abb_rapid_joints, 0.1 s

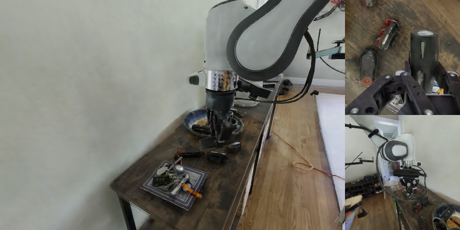R joints 5 11 -3 -135 -1 148 -40, 516 18 133, 2 -2 -100, -68 74 -2, 38. Camera 369 431 430, 54 -73 -43, -82 -57 -7
MoveAbsJ [4.9,11.0,-2.6,-135.0,-0.9,147.9,-40.0], vmax, fine, tool0;
g_MoveTo 38.1;

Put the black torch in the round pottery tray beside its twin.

MoveAbsJ [2.7,16.0,-4.9,-127.3,2.6,143.9,-33.8], vmax, fine, tool0;
g_MoveTo 0.0;
